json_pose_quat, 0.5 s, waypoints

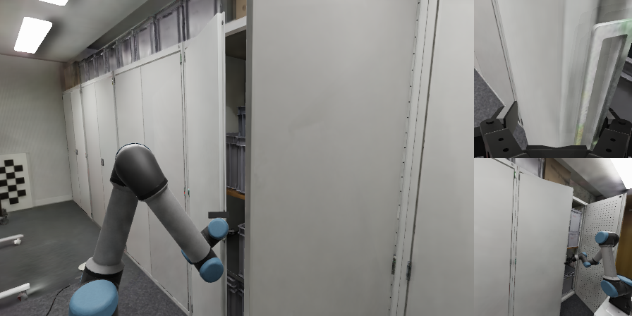R 576 155 203, 57 68 -46, 76 -65 0, 66. Camera -153 -727 728, 69 71 -14, 72 -69 0
{"arm": {"position": [0.576, 0.155, 0.203], "rotation": [0.218, -0.776, -0.360, -0.469], "gripper": 0.066}}

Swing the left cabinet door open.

{"arm": {"position": [0.361, 0.276, 0.205], "rotation": [0.141, -0.839, -0.264, -0.455]}}
